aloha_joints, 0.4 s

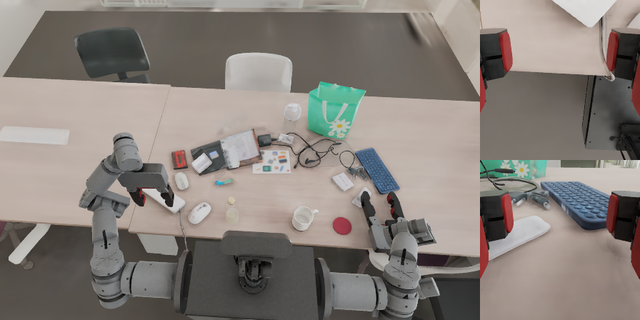R joints -45 61 60 71 -4 -118 38, 521 -618 37, 99 2 -14, 2 -100 -1, 106. L joints -148 -62 126 -112 -73 134 -67, 376 431 160, -2 1 -100, -1 -100 -1, 106. Camera -147 21 1364, 53 3 -84, 6 -100 0
[-2.591, -1.088, 2.202, -1.955, -1.275, 2.332, -1.163, 1.00, -0.779, 1.061, 1.052, 1.247, -0.075, -2.057, 0.668, 1.00]

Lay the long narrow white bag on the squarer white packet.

[-2.591, -1.088, 2.202, -1.955, -1.275, 2.332, -1.163, 1.00, -0.764, 1.250, 1.366, 1.373, 0.164, -2.060, 0.463, 1.00]
